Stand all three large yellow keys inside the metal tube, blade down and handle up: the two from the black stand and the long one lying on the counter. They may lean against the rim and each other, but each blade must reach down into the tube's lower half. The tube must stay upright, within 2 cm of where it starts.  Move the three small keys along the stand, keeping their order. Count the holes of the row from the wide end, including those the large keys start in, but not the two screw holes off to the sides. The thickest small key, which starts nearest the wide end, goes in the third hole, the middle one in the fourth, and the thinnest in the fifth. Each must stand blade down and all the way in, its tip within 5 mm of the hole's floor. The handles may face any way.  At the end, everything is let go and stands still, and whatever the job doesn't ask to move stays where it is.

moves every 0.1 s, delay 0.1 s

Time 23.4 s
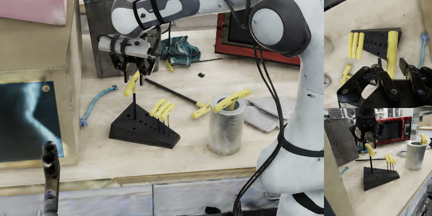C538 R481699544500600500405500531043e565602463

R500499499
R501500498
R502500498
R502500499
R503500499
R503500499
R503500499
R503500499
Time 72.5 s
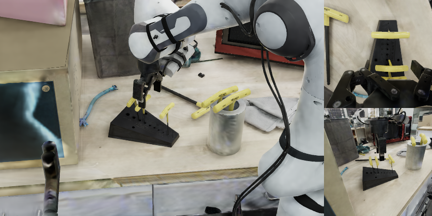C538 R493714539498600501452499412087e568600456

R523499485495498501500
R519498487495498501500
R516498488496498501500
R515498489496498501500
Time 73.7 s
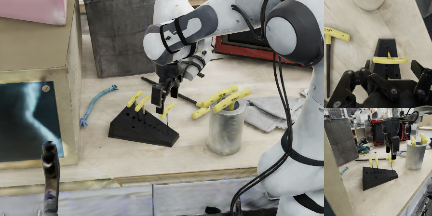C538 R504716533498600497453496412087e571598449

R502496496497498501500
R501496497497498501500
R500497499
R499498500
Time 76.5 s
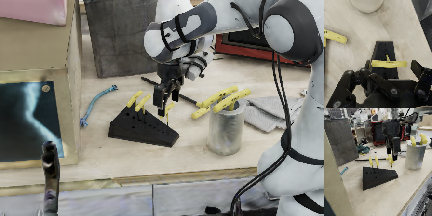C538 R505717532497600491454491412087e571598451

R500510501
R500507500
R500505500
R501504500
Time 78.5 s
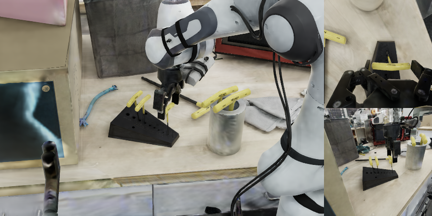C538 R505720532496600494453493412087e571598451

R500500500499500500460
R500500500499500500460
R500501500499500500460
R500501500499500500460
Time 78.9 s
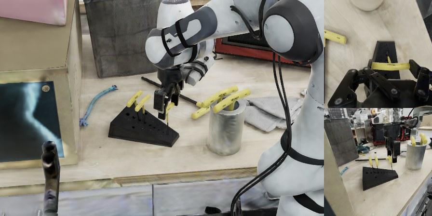C538 R505720532496600494453493412079e571598451

R500501500499500500460
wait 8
R500493501
R500486501
R498476502
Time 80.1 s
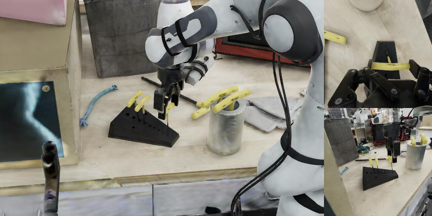C538 R505720532496600493453492412079e571598451

R497467504
R486464508505499501490
R477463512508499502490
R472471512510499502490
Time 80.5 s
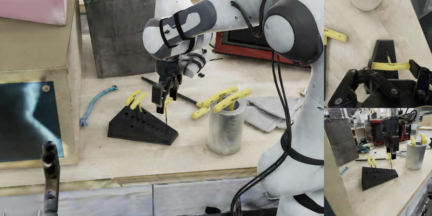C538 R503714533496600492453491412079e571598450

R473481510509500501490
R477490509508500500490
R482495511508500500490
R484498513508500500490
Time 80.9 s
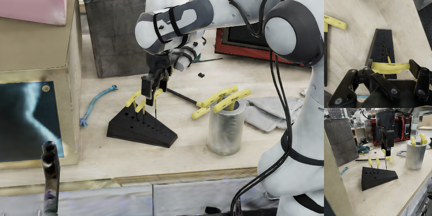C538 R496708534494600496454494411079e570598450

R487502513507500500490
R489505512507500500490
R491507511506500500490
R491507511506500501490
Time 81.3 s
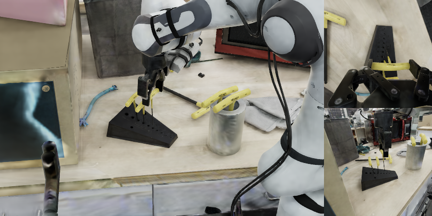C538 R494709535494600498454496411079e570598451

R492507510506500501490
R493504510506500500490
R494501509506500500490
R495499508506500500490
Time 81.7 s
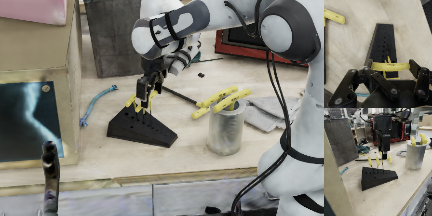C538 R493712536494600498454496411079e569599453

R495498508506500500490
R495498508506500500490
R495498508506500500490
R496498505505500500490
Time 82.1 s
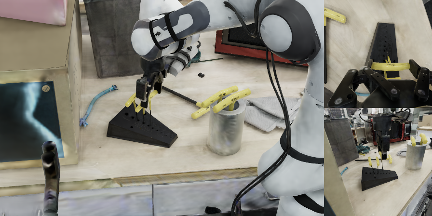C538 R492712537494600500454497411079e569599453

R498499503503500500490
hold
hold
R502501499
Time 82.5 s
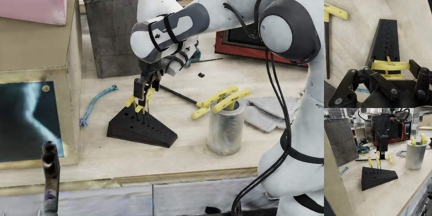C538 R491711538494600504454500411079e569599453

R502501499
R502501499
hold
hold
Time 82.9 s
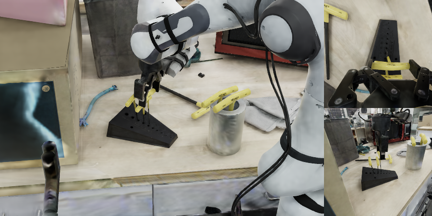C538 R491712538494600504454500411079e569599453

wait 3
R499501500
R498503499
R498503499
R498503499
R498502499
R497502499
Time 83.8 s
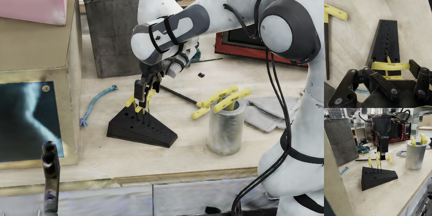C538 R491712538494600504454500411079e569599453

R497501499
R498501500
R498501500
hold
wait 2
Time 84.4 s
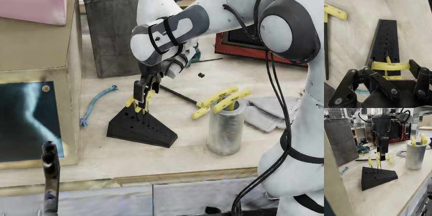C538 R491713537494600504454500411079e568599453

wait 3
R499502501
R499505501
R499506501
R500505500
R500503500
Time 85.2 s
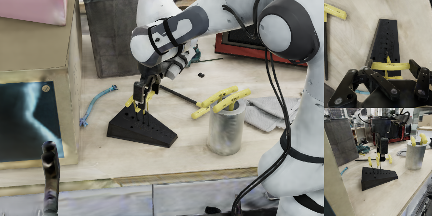C538 R490714538494600504454500411079e568599454

hold
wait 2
R500505500
R500508500
R500511500
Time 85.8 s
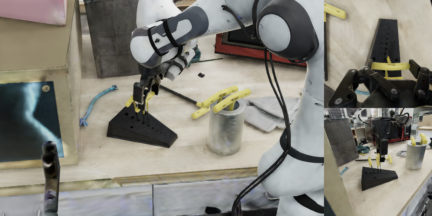C538 R490714538494600504454500411079e568599455

R501510499
R501510499
R501510499
R501510499
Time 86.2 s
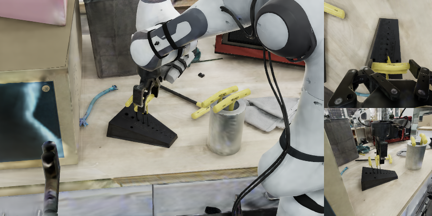C538 R490717538494600503454500411079e567600456

R501510499
R501508498
R501505498
R501503498
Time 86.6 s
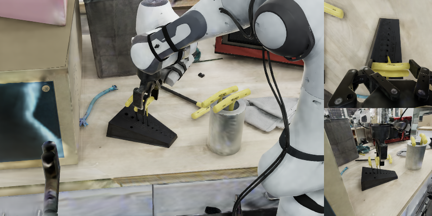C538 R490719538494600503454500411079e567600457

R501501499
R501501499
R501501499
hold
hold
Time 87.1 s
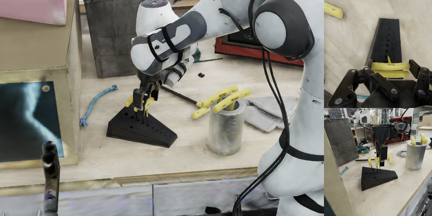C538 R490720538494600504454500411079e567600458

hold
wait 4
R501500499500500500514
R501500499500500500509
R501500499500500500509
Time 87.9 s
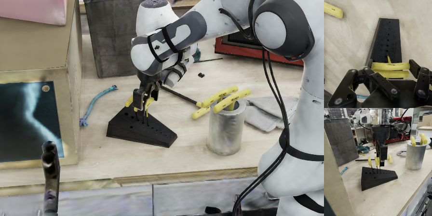C538 R490720538494600504454500411081e567600458

R501499499500500500505
R500498500
R500497501
R500497501
R500497501
R500498500
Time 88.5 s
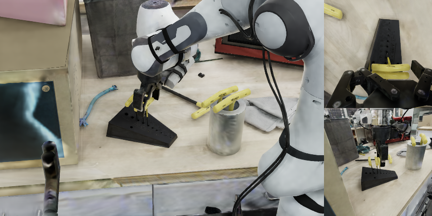C538 R490720538494600504454500411087e567600457

hold
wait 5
R500485500
R500470500
R505457503499501500460
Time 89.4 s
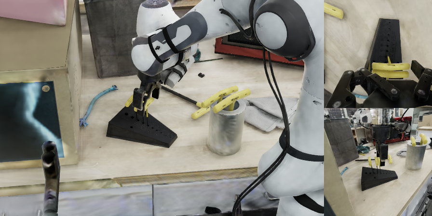C538 R490719538493600504454501411087e567600456

R509448505499502500460
R527454518499506500460
R543463530498509501468
R560480543498512501478
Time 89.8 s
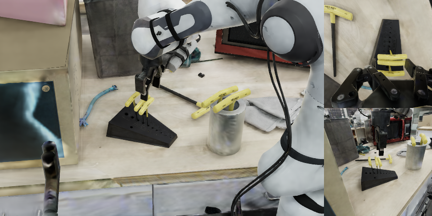C538 R494706541494600507450503413061e570598451

R569492552497514502487
R567509552497513502500
R562521549496511502500
R549537542497507502500
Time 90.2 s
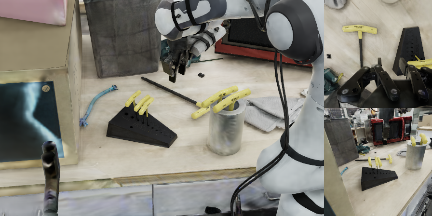C538 R515703555495600508437503422043e573598451

R538549539498503502500
R528556535
R524560530
R515544522
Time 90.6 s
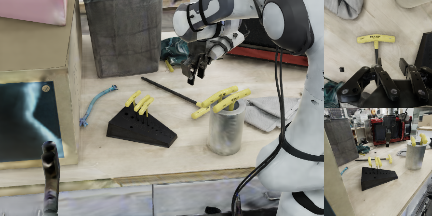C538 R528714565494600506432501427043e574600459

R509528515
R503512510
R501503508
R501501508
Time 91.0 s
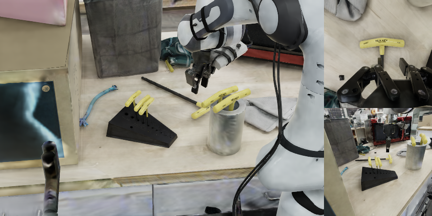C538 R530723567494600505432499427043e574602466

R501501508
R501502507
R501502505
R501503504
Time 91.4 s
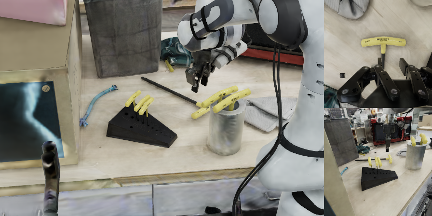C538 R531722569494600506433501426043e574602466

R500503503
R500503502
hold
hold
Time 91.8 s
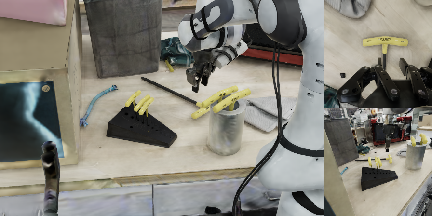C538 R531723570494600506434500425043e574602467

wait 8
R501512501
R502525502500499500500
R502525502
R502531502
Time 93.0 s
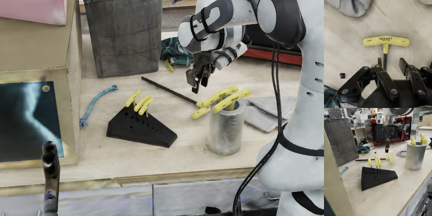C538 R531726570494600506434501425043e574603469

R501530502499499501500
R501524502
R500522501
R500519501
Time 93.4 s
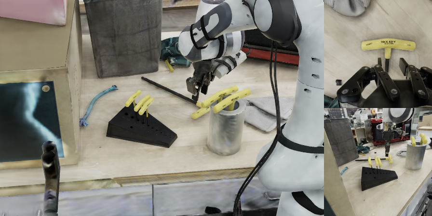C538 R531733571493600505434500425043e573605474

R500517501
R500513500
R500512500
R500511500
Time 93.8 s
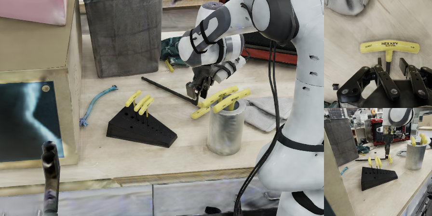C538 R531738571493600505435499424043e573607476

R500512500
R500512500
R500513500
R500510500
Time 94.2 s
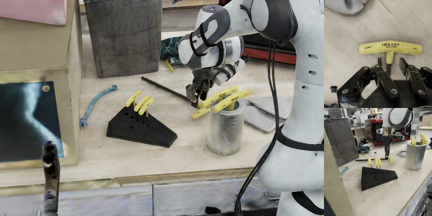C538 R531740571493600505435499424043e573608478

R500507500
R500505500
R500503500
R500502500
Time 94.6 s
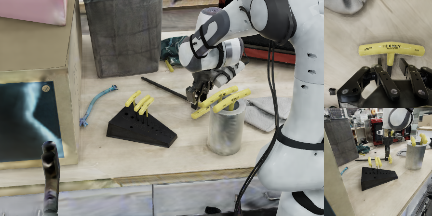C538 R531742571493600505435499424043e573608479

hold
hold
hold
hold
R500500499500500500460
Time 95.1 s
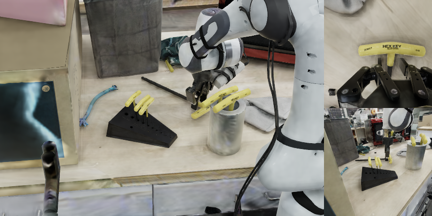C538 R531742571493600505435499424043e573609479

R500500499500500500460
R500500499500500500460
R500500499500500500468
R500500499500500500478
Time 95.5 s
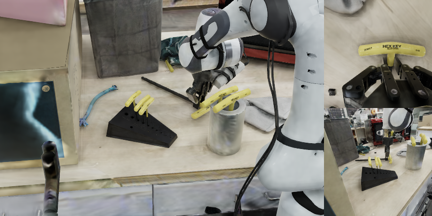C538 R531742571493600505435499424019e573609479

R500500499500500500484
R500500499500500500484
R500500499500500500484
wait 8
R500484499
R500468499
R500447499
R500429498
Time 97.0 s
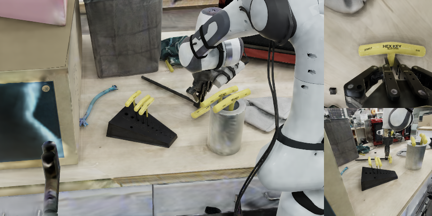C538 R531741572493600506435500424016e573608478

R500416498
R499411497
R498412496
R497415496
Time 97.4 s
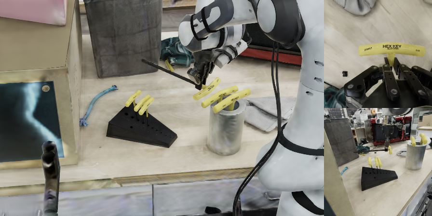C538 R532721572495600507435502424016e574603468

R496422496498500502490
R496428497498499502490
R495449497497499503490
R495467497497499503490
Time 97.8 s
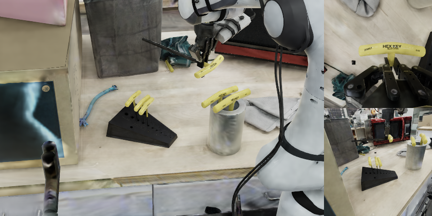C538 R532701572496600508434504425016e575600459

R494482497497499503490
R494489497497498503490
R494490497497498503490
R494490497497498503490
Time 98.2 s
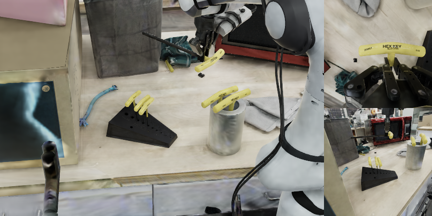C538 R532697572496600508434504425016e575599457

R495490499497498503490
R497491500498498502490
R498495501
hold
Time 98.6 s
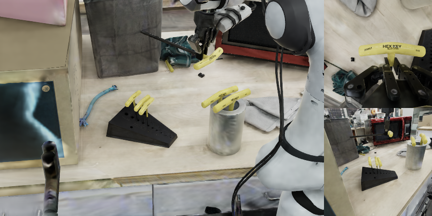C538 R531695571494600506435500424016e575599457

hold
R500502500
R500502501
R500502501
R500502501
hold
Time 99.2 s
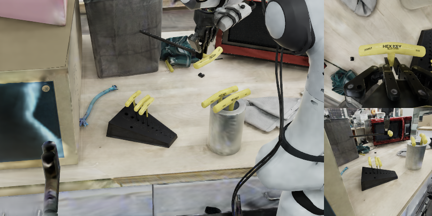C538 R531695571493600505435500424016e575599458

hold
hold
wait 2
R503487494498493495490
R506476487496485491490
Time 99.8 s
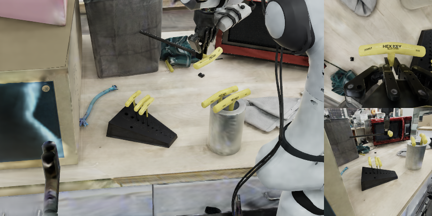C538 R531695571493600505436499423016e575599458

R511459478493475484490
R514446473492469478490
R516438469493466473490
R517434468494466471490
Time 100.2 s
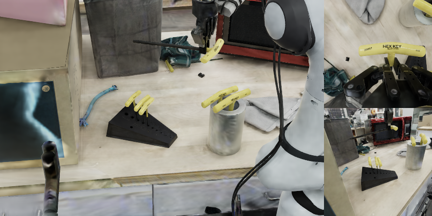C538 R533685565507600497456500410016e574599457

R517435468495467468490
R519435469497468466490
R519436471499469464490
R519436472500470463490
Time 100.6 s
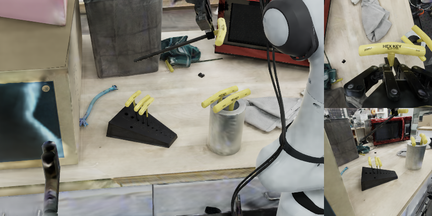C538 R537666555537593498489502401016e572599453

R520436471503473462490
R520435470505475461490
R521435469508478459490
R523436466511479457490
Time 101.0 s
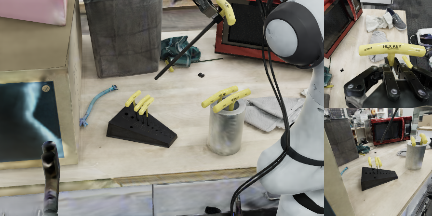C538 R540648547566574513518501402016e570598447

R525440462514482456490
R526442458516483456490
R528451455517486459490
R529457453517488462490
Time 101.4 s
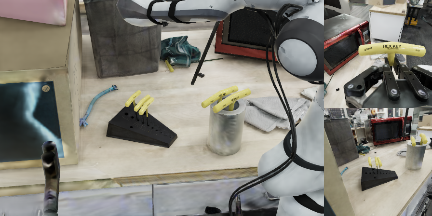C538 R544632537585541532536500407016e571597435

R525470465513492472490
R520480478509495482490
R514487490506497489490
R510489497505498493490
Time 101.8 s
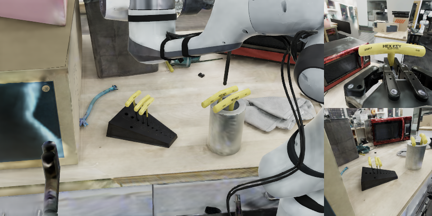C538 R549625527590517541542499409016e575598423

R506491501504497495490
R504491501504497495490
R503493501503498496490
R502496500502498498490
